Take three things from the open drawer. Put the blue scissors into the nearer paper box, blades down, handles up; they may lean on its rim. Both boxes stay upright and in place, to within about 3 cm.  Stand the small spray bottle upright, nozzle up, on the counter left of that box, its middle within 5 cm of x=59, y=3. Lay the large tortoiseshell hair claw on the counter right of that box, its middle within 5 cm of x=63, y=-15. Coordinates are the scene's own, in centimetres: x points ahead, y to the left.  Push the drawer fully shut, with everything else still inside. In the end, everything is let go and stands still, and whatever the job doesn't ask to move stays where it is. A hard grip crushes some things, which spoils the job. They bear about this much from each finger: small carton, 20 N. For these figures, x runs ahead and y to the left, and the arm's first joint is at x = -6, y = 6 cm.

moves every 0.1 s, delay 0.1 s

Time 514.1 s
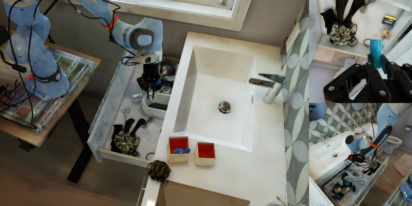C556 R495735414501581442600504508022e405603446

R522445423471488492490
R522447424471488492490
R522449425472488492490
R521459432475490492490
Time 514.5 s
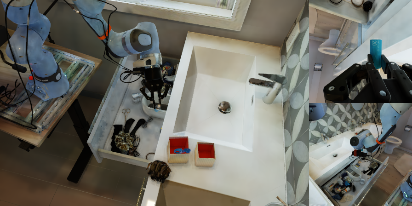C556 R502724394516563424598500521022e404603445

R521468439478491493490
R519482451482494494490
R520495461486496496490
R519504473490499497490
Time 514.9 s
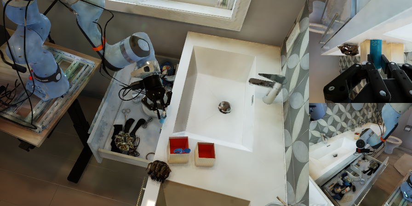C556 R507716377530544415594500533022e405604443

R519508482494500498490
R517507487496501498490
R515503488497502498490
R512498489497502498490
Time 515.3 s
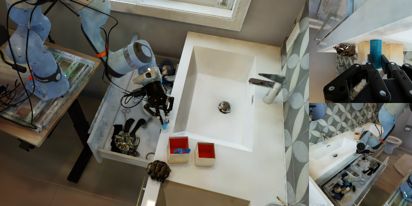C556 R510720375531542415594500535022e410606442

R509494489497502498490
R507492490497502498490
R506492490497502498490
R506492490497502498490
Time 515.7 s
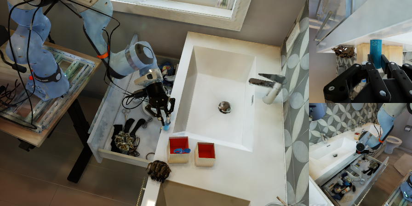C556 R511721375531542415594500535022e411607441

R506492491497502498490
R506494492498501498490
R504497495
R502499497
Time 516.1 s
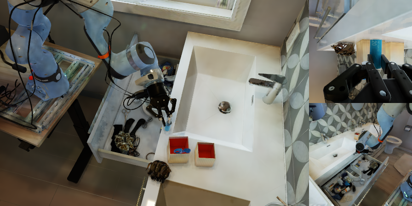C556 R512719372531539413594499534022e412607441

hold
hold
R500500502
hold
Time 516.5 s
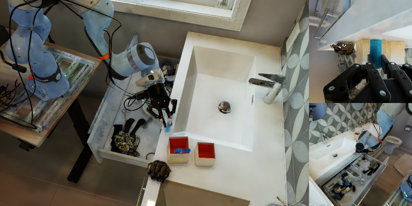C556 R513719372531539413594499533022e412608441

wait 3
R499501500
R499503501
R499507501
R499511501
R499514500
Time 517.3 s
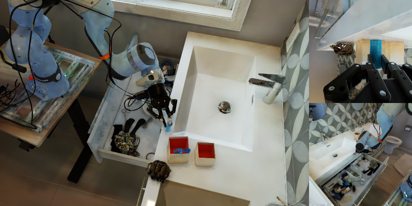C556 R513720372531539413594499534022e412608441

R499515500
R500513500
R501510500
R501509500
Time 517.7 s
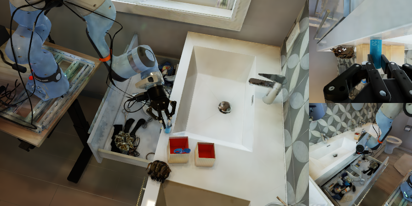C556 R512723372531538413594499534022e414609440

R501509500
R501509501
R500509501
R500509501
R500509501
R500509501
R499509501
R499509502501500501520
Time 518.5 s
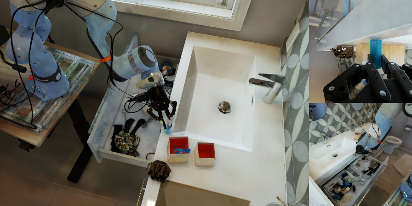C556 R513723372531538413594499533022e415610440

R499509502501500501520
R499509502501500501520
R500506501501500501512
R501498503
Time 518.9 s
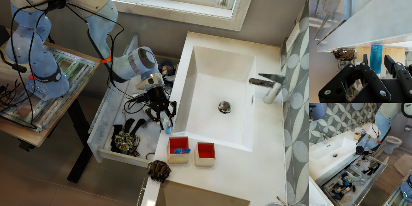C556 R512727372531539413594500533042e416610440

R501492505
R497487512
R493483518
R485480529501500502500
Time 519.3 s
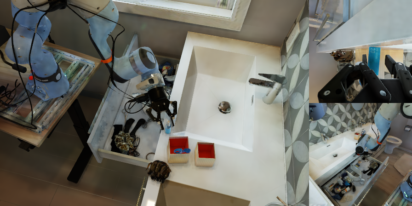C556 R513726374532539414594499534042e415610441

R476479539501499504500
R464482552502497508500
R455485560503495511500
R445491567504493514500
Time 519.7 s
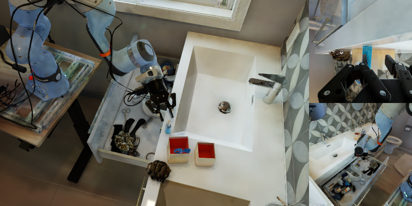C556 R510725387534543416593501538042e411607444

R439496570504491517500
R436501573505490519500
R435505574507489520500
R436506574508488520500
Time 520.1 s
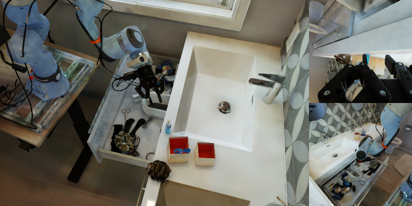C556 R499727405534551421588512545042e402602448

R437507574508487520500
R438507573508487520500
R438507573508487520500
R439507572508486520500
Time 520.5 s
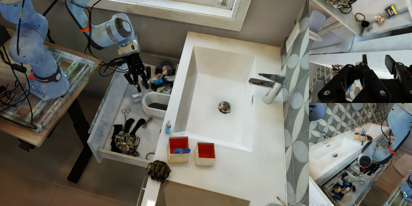C556 R484733429532563429578524557042e393598453

R441507571508486520500
R442508570508486520500
R443508570508486520500
R444509570509486519500
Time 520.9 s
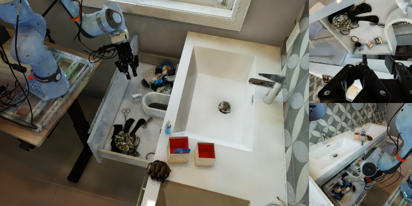C556 R466739454525576440562535570042e385596457

R444510569509487519500
R446510568509487518500
R447510567509487518500
R454509562512487516500
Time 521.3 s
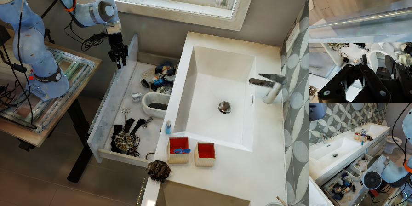C556 R451743477517585450546538580042e382596460

R460509557515487515500
R471508548521488513500
R479506540525489511500
R487510528527491508500
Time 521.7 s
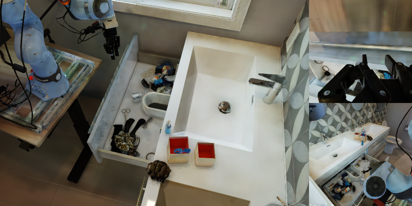C556 R442747494510593465532530590042e381596462

R492512518527493505500
R494522508522495502500
R494531504517496501500
R495540500511498501500
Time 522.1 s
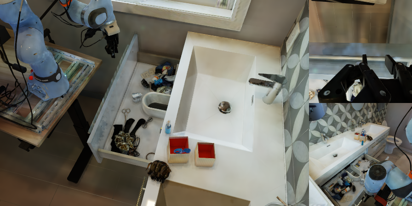C556 R441753502506600493524505597042e385597461

R499545497506498502500
R504540496503501502500
R509534497
R511521501
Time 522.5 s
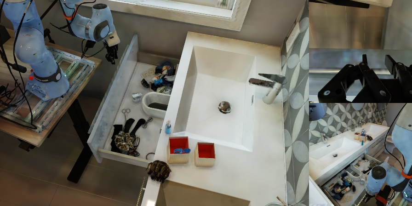C556 R440765500504600498522501597042e398601463

R511512503
R508504503
R506499502
R504497501
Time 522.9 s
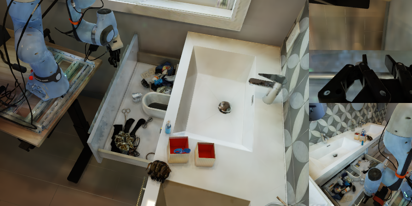C556 R442769501503600498523501597042e405605465

R502496500
R502496499
R502496499
R501496499
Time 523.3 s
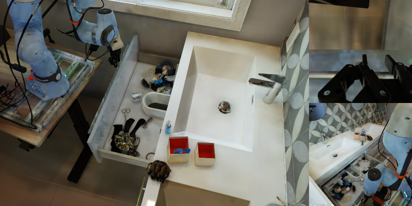C556 R443769501504600498523501597042e405605465

R501496499
R501496499
R501496499
R500497499
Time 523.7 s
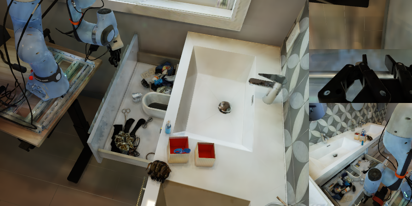C556 R443769501504600498523501597042e405605466

R499498499
R498499498
R497500498
R497500498
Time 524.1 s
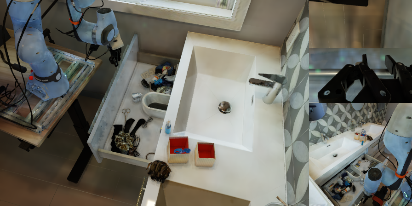C556 R443768501505600498523500597042e404604465

R497500498
R498500499
hold
hold
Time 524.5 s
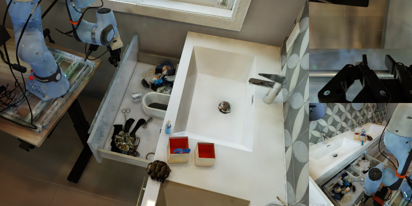C556 R443768501505600498523501597042e404604465

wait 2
R502500499
R504500499
R509500498500500499500
R514501496
R525501494500499498500
R535502494500499497500
R551502490499499496500
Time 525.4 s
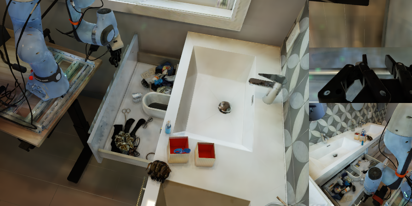C556 R444768500506600498524501597042e404604465

R567503487499499495500
R581504484499499494500
R590505481498499493500
R595505480498499493500
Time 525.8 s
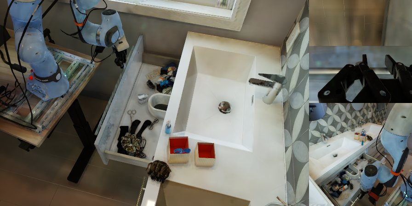C556 R457768497510600498524500597042e408606464

R596506480498499493500
R594507480498499493500
R590508480497499493500
R587509481497499494500
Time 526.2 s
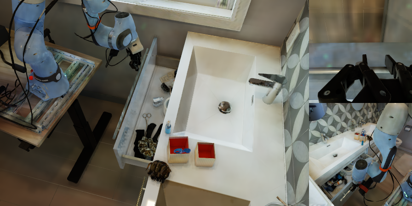C556 R477767492516599497524499597042e414610463

R584511481497499495500
R583512482497499495500
R583512482498499495500
R578513483498499496500
